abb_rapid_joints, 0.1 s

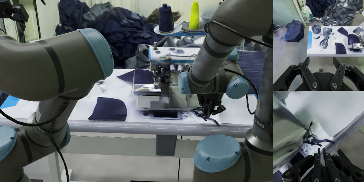R joints -80 -93 -139 -25 95 57, 436 -347 43, 22 9 -97, -70 -67 -23, 13. L joints -45 -54 -110 -85 71 41, 375 367 410, 48 -2 -88, -1 -100 1, 87. Camera -727 -128 801, 87 5 -49, 6 -100 0
T_ROB_R: MoveAbsJ [-80.0,-92.7,-139.0,-24.5,94.7,56.7], vmax, fine, tool0;
T_ROB_R: g_MoveTo 12.7;
T_ROB_L: MoveAbsJ [-45.3,-54.1,-110.4,-85.4,71.5,41.1], vmax, fine, tool0;
T_ROB_L: g_MoveTo 87.1;

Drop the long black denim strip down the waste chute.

T_ROB_R: MoveAbsJ [-80.3,-94.0,-137.5,-24.4,95.7,85.1], vmax, fine, tool0;
T_ROB_R: g_MoveTo 17.3;
